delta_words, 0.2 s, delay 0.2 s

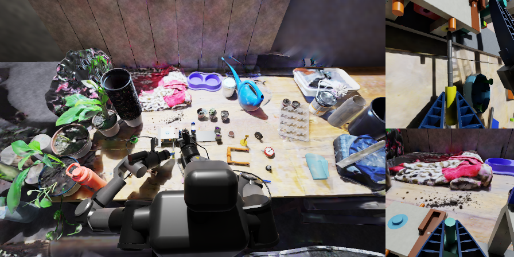R -61 1069 609, -32 26 91, 94 -2 34, 14. L -113 1112 480, 59 62 52, 71 -70 3, 14. Camera 1154, 1 86 51, 100 -1 0

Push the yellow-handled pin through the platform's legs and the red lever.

R left 1 up 1 near 1 tipaway 0 close 14 L left 2 away 4 tipaway 0 close 14
